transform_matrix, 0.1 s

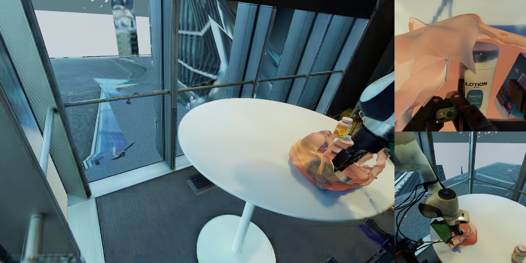R 439 -88 41, 21 14 -97, 0 99 14, 57. Camera 226 562 449, 76 -41 -51, -44 -89 6
matrix: -0.978 -0.002 0.210 0.439 0.027 0.990 0.139 -0.088 -0.208 0.141 -0.968 0.041; gripper: 0.057

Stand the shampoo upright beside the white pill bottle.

matrix: -0.953 -0.015 0.304 0.441 0.028 0.990 0.135 -0.091 -0.303 0.137 -0.943 0.018
